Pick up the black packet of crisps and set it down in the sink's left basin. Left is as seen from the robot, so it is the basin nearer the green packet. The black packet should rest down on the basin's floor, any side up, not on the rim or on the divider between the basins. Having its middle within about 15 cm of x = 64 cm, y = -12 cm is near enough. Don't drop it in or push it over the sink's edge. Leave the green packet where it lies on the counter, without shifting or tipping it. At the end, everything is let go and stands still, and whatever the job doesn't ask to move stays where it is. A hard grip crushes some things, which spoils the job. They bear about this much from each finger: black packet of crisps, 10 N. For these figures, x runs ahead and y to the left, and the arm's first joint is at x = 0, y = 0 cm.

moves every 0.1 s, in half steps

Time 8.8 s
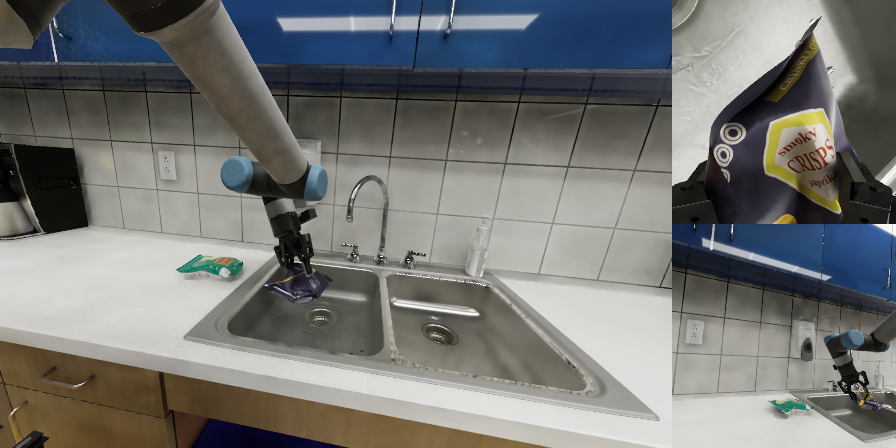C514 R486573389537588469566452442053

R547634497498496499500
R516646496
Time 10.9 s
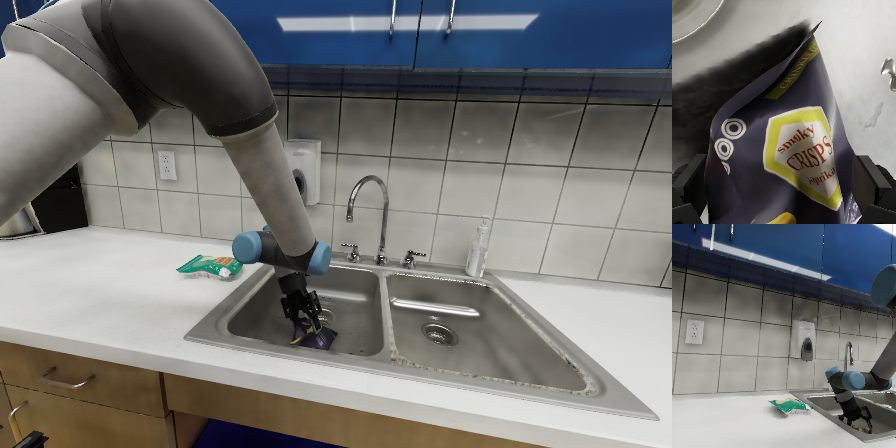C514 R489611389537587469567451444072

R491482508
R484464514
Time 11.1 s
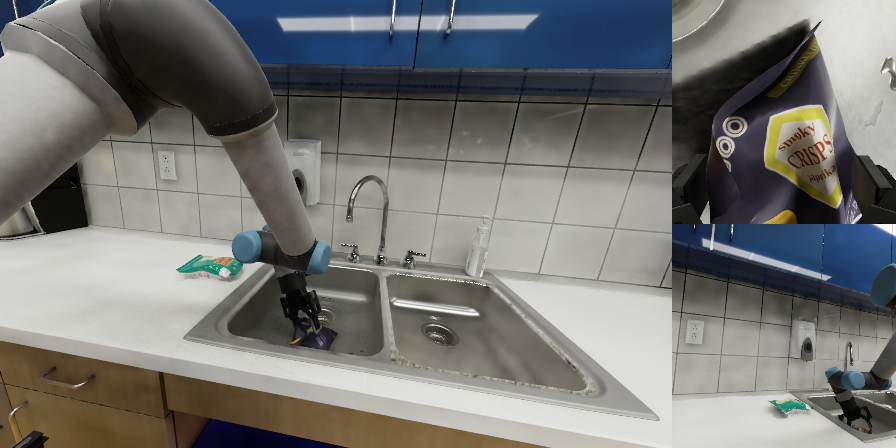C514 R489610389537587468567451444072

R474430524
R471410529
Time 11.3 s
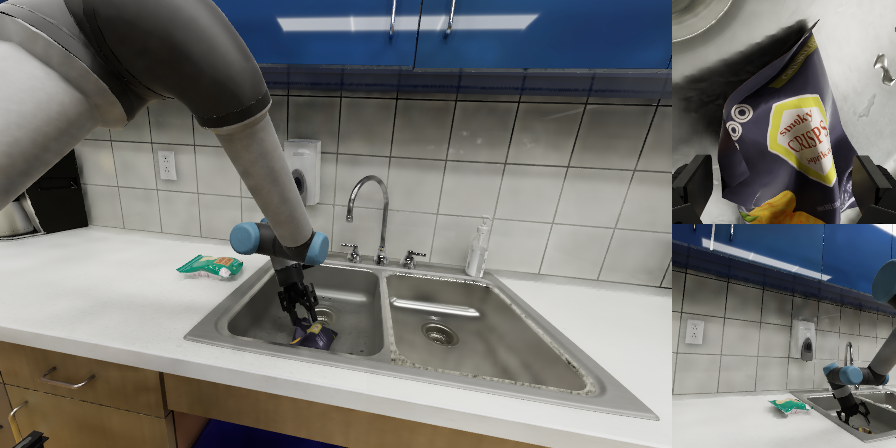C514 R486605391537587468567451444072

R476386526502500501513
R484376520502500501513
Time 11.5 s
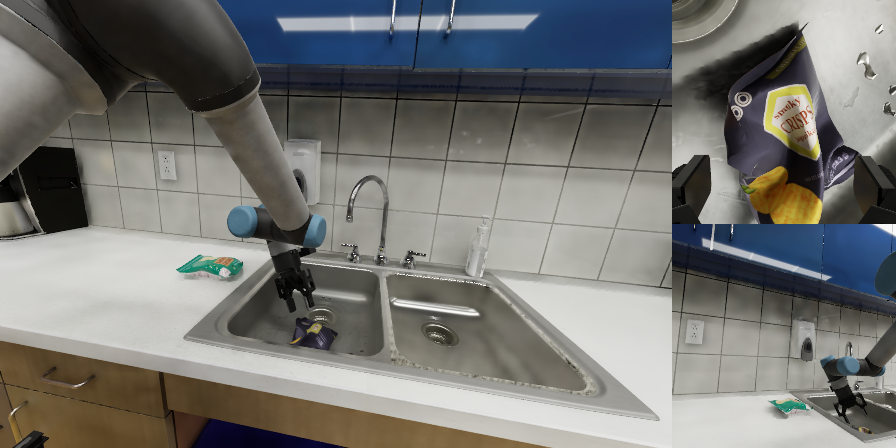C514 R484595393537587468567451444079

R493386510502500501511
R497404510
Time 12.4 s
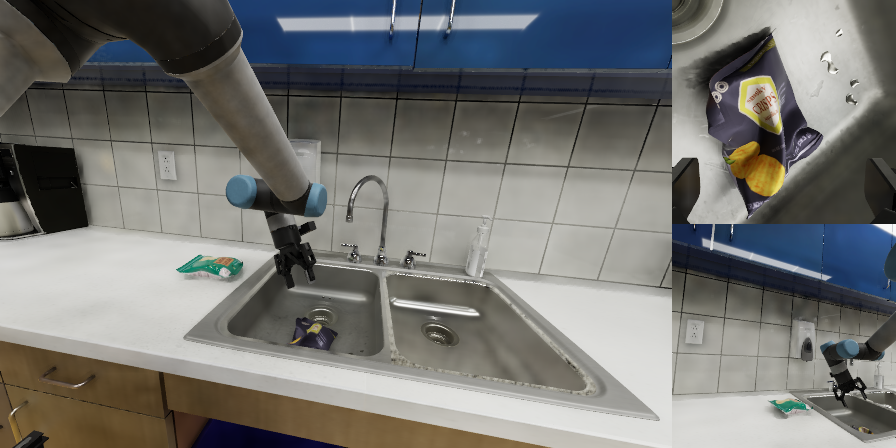C514 R483581394537587468567451444084

R499496502
hold
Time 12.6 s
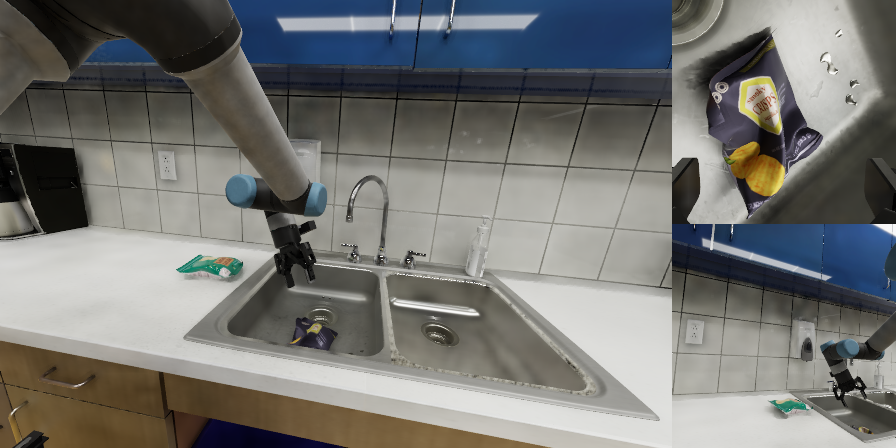C514 R483580394537587468567451444084

hold
hold
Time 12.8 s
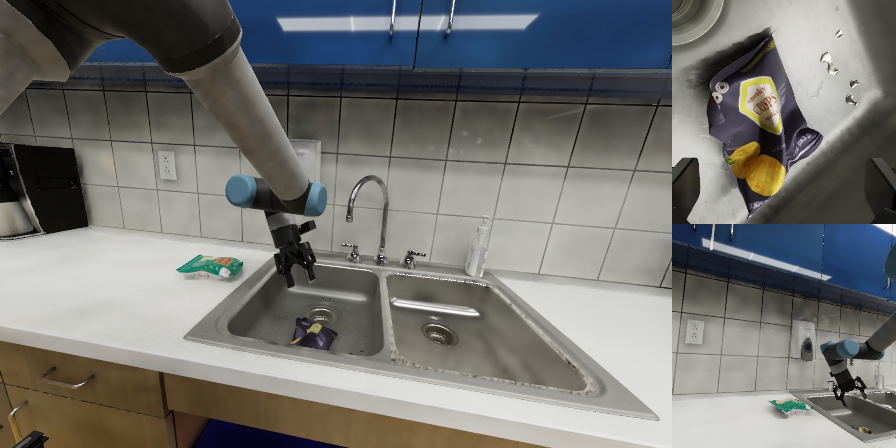C514 R483580394537587468567451444084

hold
hold
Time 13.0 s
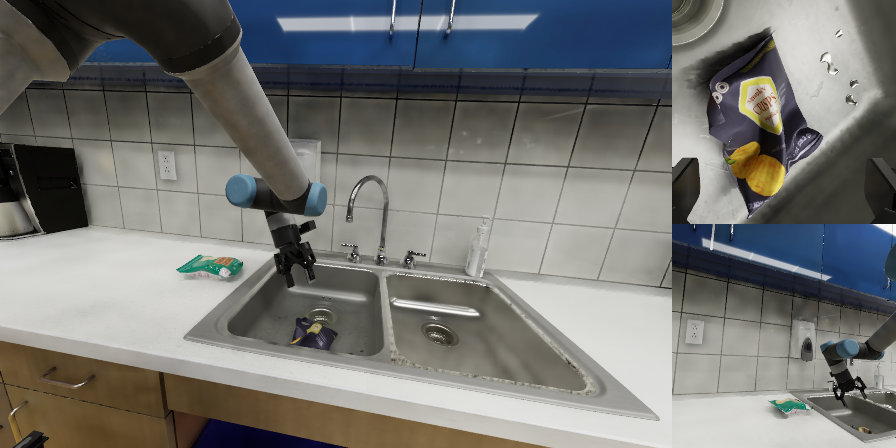C514 R483580394537587468567451444084

hold
hold
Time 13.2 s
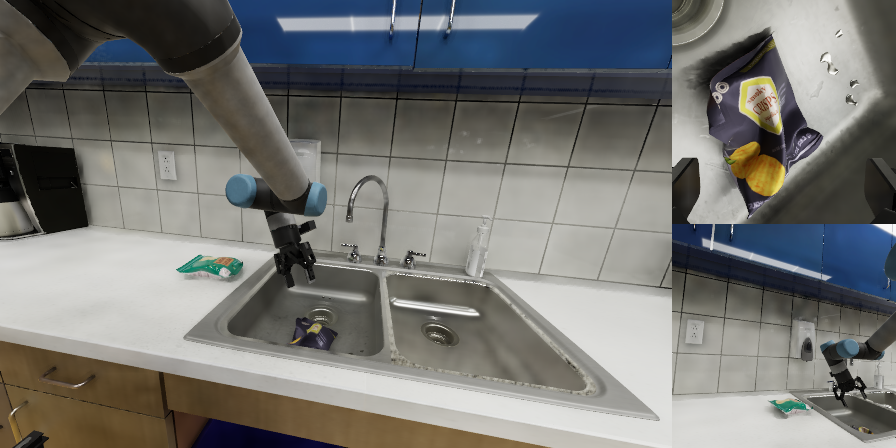C514 R483580394537587468567451444084

hold
hold
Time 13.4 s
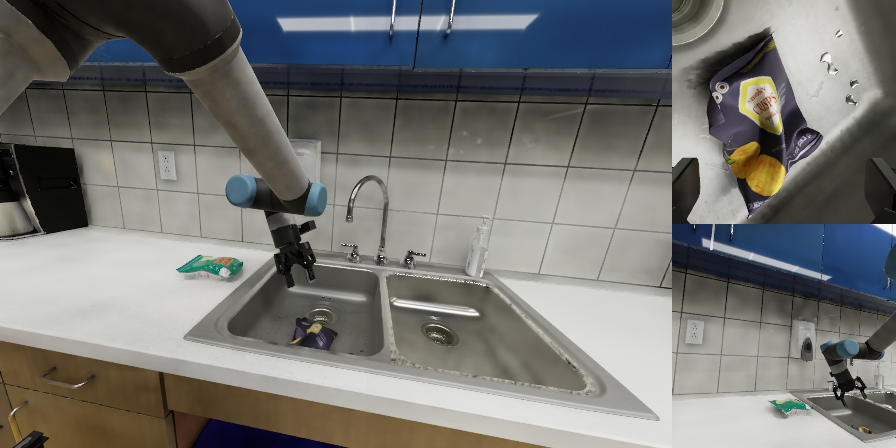C514 R483580394537587468567451444084

hold
hold
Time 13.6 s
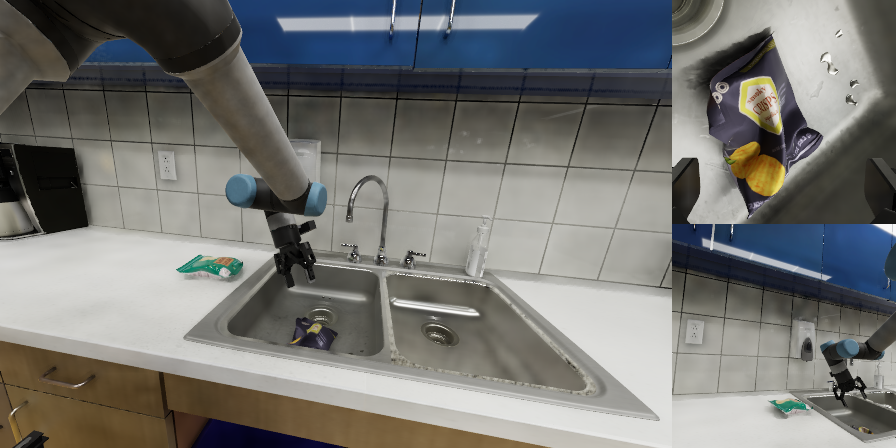C514 R483580394537587468567451444084

hold
hold
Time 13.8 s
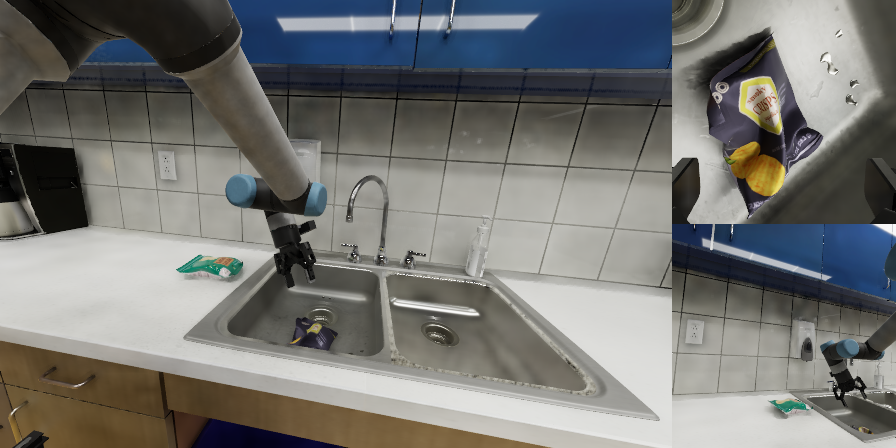C514 R483580394537587468567451444084

done
